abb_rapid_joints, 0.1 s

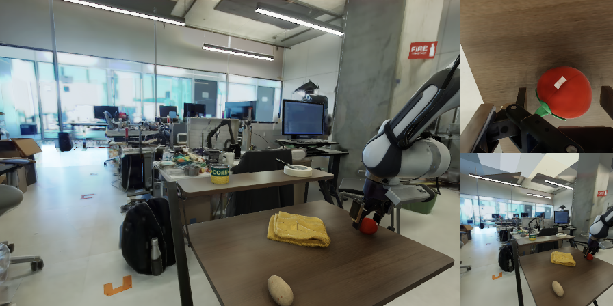R joints -7 57 -6 -92 11 160 -15, 693 -155 23, 18 -4 -98, 8 100 -3, 80. Camera 263 526 361, 90 -40 -17, -40 -92 4
MoveAbsJ [-6.8,56.8,-6.0,-92.3,11.1,159.7,-15.2], vmax, fine, tool0;
g_MoveTo 79.8;

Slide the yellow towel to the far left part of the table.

MoveAbsJ [-6.7,56.5,-6.1,-92.6,11.0,159.4,-15.1], vmax, fine, tool0;
